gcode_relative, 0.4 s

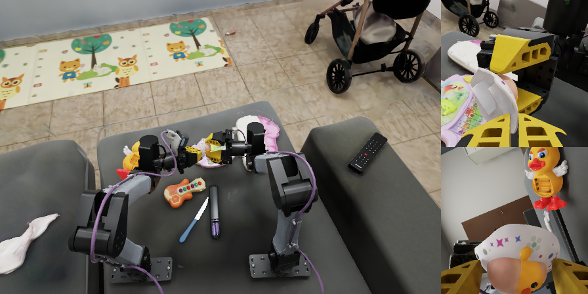R 379 2 171, 10 99 -8, -38 -4 -93, 53. L 351 38 182, 39 -90 -21, -82 -44 38, 2. Camera -109 -17 935, 54 -3 -84, -3 -100 1

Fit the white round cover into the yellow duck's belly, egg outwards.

T1 G91 G1 X0.3 Y0.0 Z0.1 A0.2 B0.1 C-0.1 S42.9
T2 G91 G1 X0.0 Y0.0 Z0.0 A0.0 B0.0 C0.0 S0.0
